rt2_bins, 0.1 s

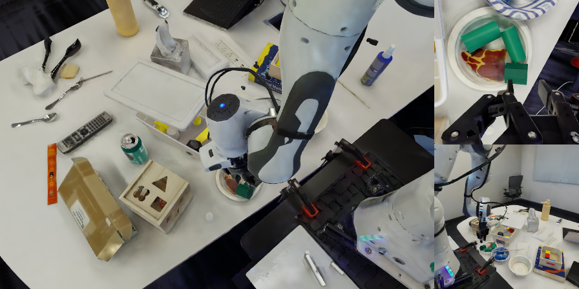R 315 161 97, -22 -8 -97, -91 -34 23, 39. Camera 151 400 896, 35 -28 -89, -63 -78 0

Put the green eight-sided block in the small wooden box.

0 128 128 128 128 128 128 144
